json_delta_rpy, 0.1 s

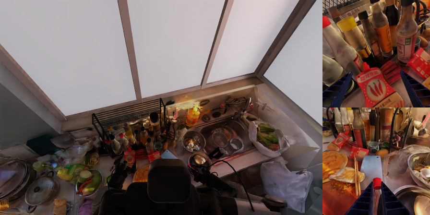R 264 -210 151, 65 68 -34, 72 -69 0, 17. L 321 233 165, 92 -27 -29, -34 -91 -23, 95. Camera -50 6 1248, 62 -1 -79, -1 -100 1

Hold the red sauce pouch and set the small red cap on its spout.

{"right": {"grip": 0.00}, "left": {"position": {"x": 1.8, "y": 1.5, "z": -5.8}, "rotation": {"roll": -0.3, "pitch": 3.0, "yaw": 2.1}, "grip": 0.93}}
